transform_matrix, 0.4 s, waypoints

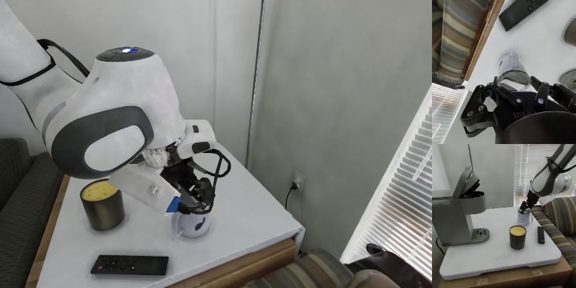R 701 -60 101, 33 -1 -94, 1 100 0, 88. Camera 408 -302 442, 77 46 -45, 54 -84 5
matrix: -0.942 0.010 0.335 0.701 0.008 1.000 -0.007 -0.060 -0.335 -0.004 -0.942 0.101; gripper: 0.088

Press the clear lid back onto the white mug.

matrix: -0.946 0.010 0.325 0.700 0.009 1.000 -0.005 -0.060 -0.325 -0.002 -0.946 0.096; gripper: 0.048
